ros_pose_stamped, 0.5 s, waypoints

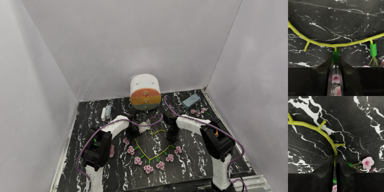R 313 -133 15, 11 -7 -99, -49 -87 1, 5. L 350 123 32, 3 -24 -97, -98 -20 2, 9. Camera -93 58 892, 69 -4 -72, -8 -100 -3
right_pose: {position: {x: 0.3130, y: -0.1331, z: 0.0145}, orientation: {x: 0.965, y: -0.254, z: 0.063, w: 0.021}}
right_gripper: {position: 0.0046}
left_pose: {position: {x: 0.3500, y: 0.1233, z: 0.0316}, orientation: {x: 0.771, y: -0.625, z: 0.089, w: 0.086}}
left_gripper: {position: 0.0093}

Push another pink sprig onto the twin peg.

right_pose: {position: {x: 0.3125, y: -0.1327, z: 0.0233}, orientation: {x: 0.965, y: -0.254, z: 0.066, w: 0.021}}
right_gripper: {position: 0.0223}
left_pose: {position: {x: 0.3506, y: 0.1198, z: 0.0325}, orientation: {x: 0.770, y: -0.625, z: 0.093, w: 0.086}}
left_gripper: {position: 0.0220}
